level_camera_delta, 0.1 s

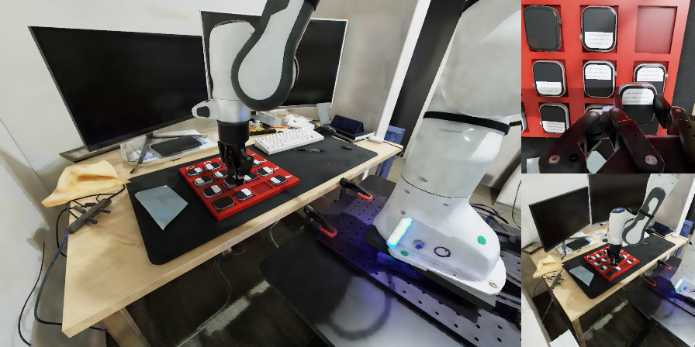R -68 301 476, -3 100 1, 60 2 -80, 40. Camera 368, 0 52 86, 100 -1 0

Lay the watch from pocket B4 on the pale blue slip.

R453503482499500497487
